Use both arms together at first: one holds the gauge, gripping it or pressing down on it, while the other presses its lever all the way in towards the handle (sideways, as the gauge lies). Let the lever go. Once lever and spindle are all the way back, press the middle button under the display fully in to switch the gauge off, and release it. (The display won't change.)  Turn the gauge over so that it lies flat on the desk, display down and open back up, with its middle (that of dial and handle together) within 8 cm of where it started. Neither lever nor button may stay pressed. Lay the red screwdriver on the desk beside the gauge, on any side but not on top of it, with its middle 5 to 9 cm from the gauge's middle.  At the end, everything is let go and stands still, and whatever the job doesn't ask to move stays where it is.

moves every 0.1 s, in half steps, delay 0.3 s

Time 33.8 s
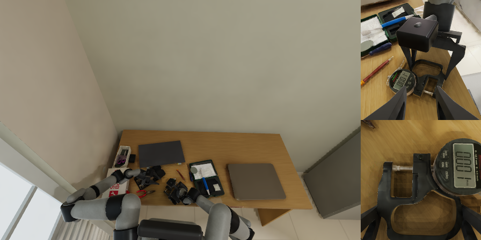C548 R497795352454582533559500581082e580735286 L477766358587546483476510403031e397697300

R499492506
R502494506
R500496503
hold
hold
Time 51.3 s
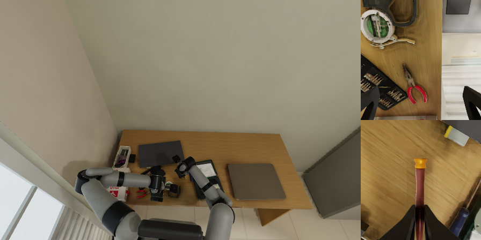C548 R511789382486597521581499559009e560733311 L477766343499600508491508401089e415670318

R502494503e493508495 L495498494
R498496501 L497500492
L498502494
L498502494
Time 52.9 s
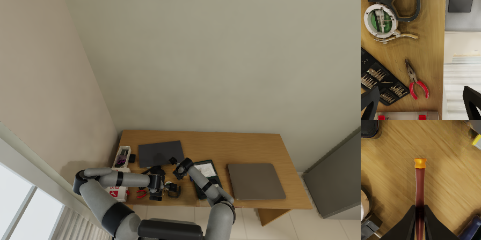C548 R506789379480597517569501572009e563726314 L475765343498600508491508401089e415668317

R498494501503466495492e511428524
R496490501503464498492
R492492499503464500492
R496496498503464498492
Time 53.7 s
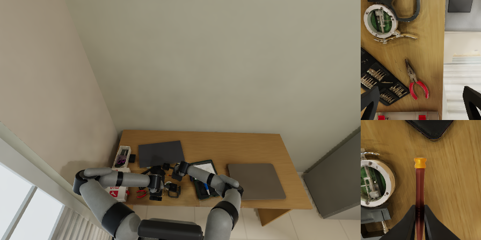C548 R499789374474596506522500598009e568705321 L475765343498600508491508401089e415668317

R498532504503490500492
R503532500
R503522498499500498514
R502510496499500498512
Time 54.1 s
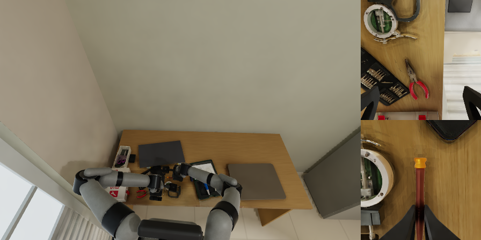C548 R500794376474597504509499600009e566704322 L475765343498600508491508401089e415668317

R501502502500500500510
hold
R504502502
R504502502
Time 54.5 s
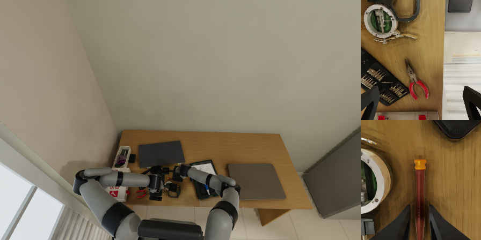C548 R499797375474597503509499600019e565705322 L475765343498600508491508401089e415668317

R503474500
R501446502
R500418503
R507412505
R507406505502502499540
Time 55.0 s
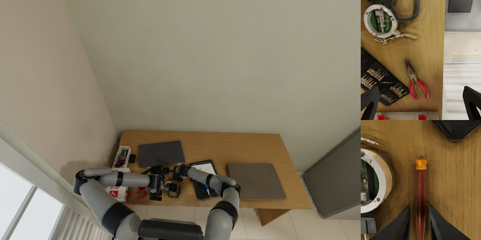C548 R499793374474597502508500600019e566703322 L475765343498600508491508401089e415668317

R507404505502502499540
R505440503502500499540
R505478503500500500536
R506500498497502500524
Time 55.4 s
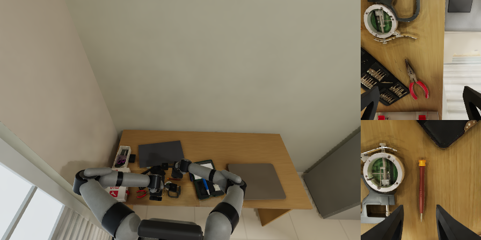C548 R499776374474597503509499600054e569695322 L475765343498600508491508401089e415668317

R505504496497502500510
R503504495
R505502496
R503502498
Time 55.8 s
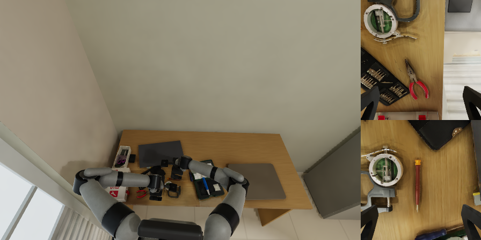C548 R499772376474597504508498600089e570691322 L475765343498600508491508401089e415668317

hold
hold
hold
hold
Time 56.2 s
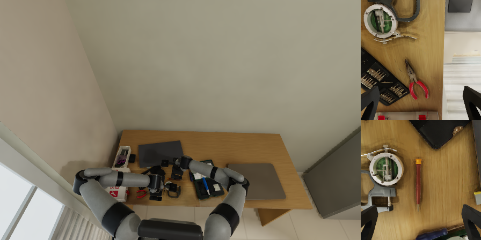C548 R499772375474597504509499600089e571691322 L475765343498600508491508401089e415668317

hold
hold
hold
hold
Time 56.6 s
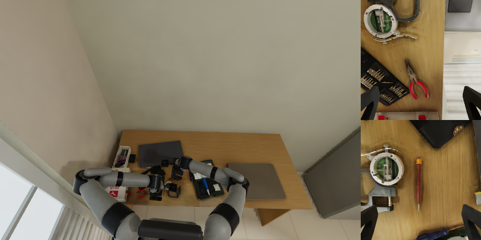C548 R499772375474597503509499600089e571691322 L475765343498600508491508401089e415668317

hold
hold
hold
hold
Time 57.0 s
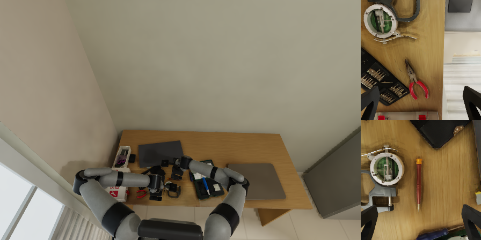C548 R499772375474597503509499600089e571691322 L475765343498600508491508401089e415668317

hold
hold
hold
hold
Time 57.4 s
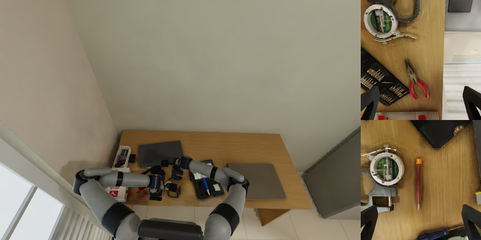C548 R499772375474597503509499600089e571691322 L475765343498600508491508401089e415668317

done
